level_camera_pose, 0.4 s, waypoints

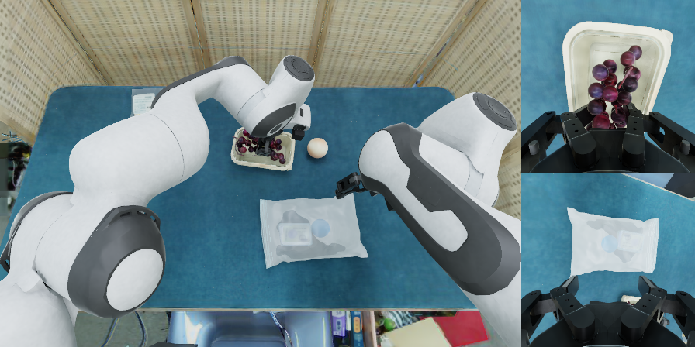R 224 649 214, -27 96 -4, -95 -28 -16, 85. L 8 788 410, -23 97 -1, -5 -2 -100, 39. Camera 860, 1 93 37, 100 -1 0
R556662303473596496405472484085 L502697352477597499495498400039

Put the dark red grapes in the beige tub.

L502701354478597500496499400000
